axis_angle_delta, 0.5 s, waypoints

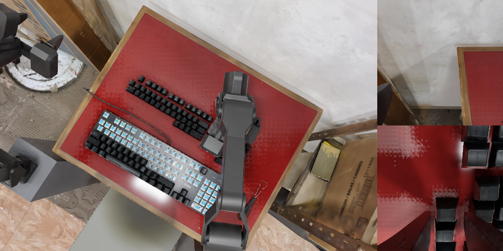R 419 -117 26, -1 0 -100, -100 -4 1, 23. L 352 320 290, 78 3 -63, 2 -100 -2, 86. Camera 292 -84 890, 8 6 -99, 53 -85 0

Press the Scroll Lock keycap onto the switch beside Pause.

right position: 0.0 0.0 -1.1; rotation: 0.84 -0.51 -0.18 0.3; gripper: 2.3
left position: 0.0 0.0 0.0; rotation: -0.54 -0.63 0.56 0.1; gripper: 8.6
